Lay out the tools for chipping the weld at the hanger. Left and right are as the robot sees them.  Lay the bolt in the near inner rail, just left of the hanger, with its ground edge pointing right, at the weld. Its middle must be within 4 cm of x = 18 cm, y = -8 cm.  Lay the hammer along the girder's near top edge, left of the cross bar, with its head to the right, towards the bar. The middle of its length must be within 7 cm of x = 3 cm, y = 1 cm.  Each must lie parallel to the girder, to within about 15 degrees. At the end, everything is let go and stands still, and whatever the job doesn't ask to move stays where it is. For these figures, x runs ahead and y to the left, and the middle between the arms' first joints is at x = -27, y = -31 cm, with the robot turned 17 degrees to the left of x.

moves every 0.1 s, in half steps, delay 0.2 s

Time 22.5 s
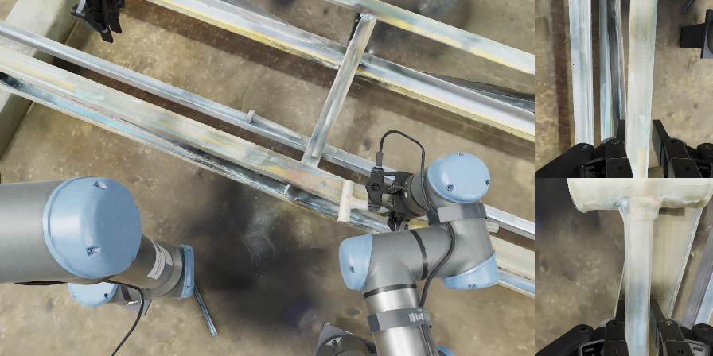C576 R571706281498600500516500599022 L424661362488596474467471410025

R479426511502462500490
R457426522502440500490
R442434527502428499490
R421454536502418499490
R416470539500416498490
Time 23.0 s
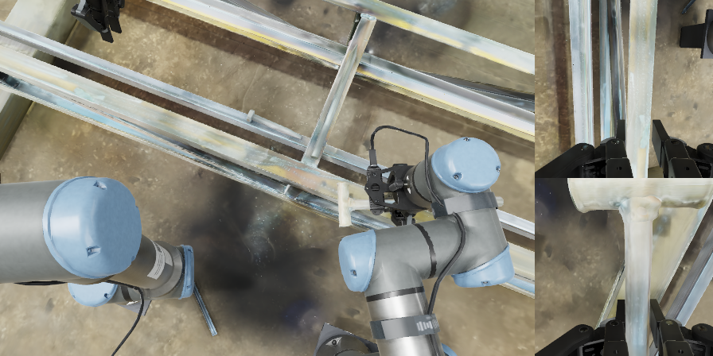C576 R566694283498600500490500600022 L424661362488596474467471410025

R409486541500414500490
R409492543500414498490
R407496541502416500490
R406494545502416499490
R407494543502416500490
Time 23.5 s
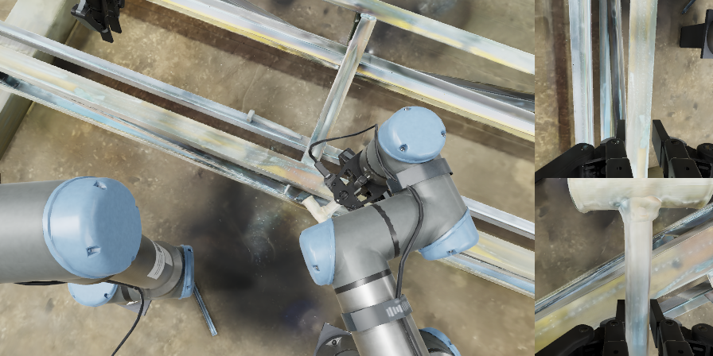C576 R547689291499600499431500572022 L424661362488596474467471410025

R407496543502414499490
R407496543502414500490
R407496543502414500490
R406494545502416500490
R405496542502416500490
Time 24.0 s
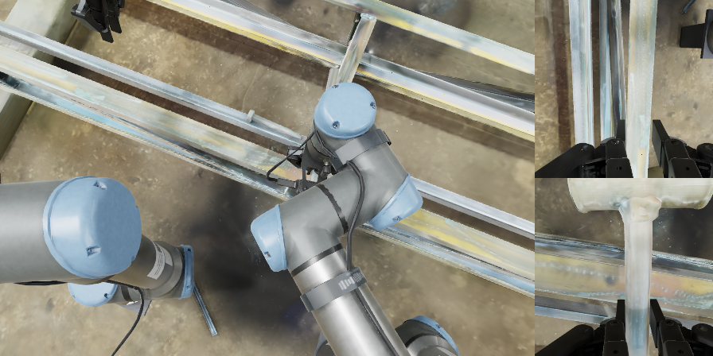C576 R526688300500600500401500514022 L424661362488596474467471410025

R405496542502416500490
R407496543502414500490
R407496543502414500490
R407496543502416500490
R409502541502420500490
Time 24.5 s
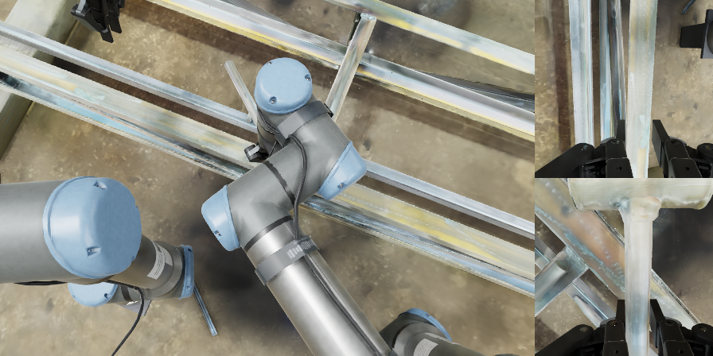C576 R505688309500600500414500449022 L424661362488596474467471410025

R412506540501422502490
R423518534501438502490
R433524530500454500490
R458532520500476500490
R471534515500488500490
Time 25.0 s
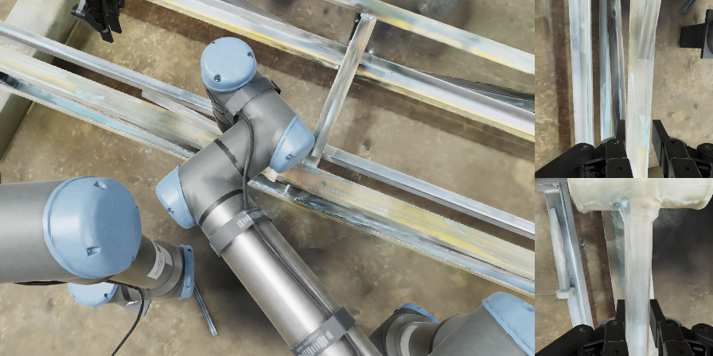C576 R486690317498600500456499410022 L424661362488596474467471410025

R492522506
R497510505
hold
hold
R500514502
